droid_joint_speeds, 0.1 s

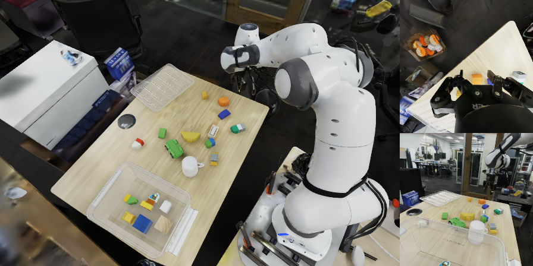R joints -41 38 3 -96 0 134 -94, 527 -424 84, 0 1 -100, -83 55 1, 73. Camera 203 311 939, 31 -40 -86, -79 -61 0

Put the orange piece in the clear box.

[0.22, 0.09, 0.00, -0.16, -0.03, 0.28, 0.03, 0.22]
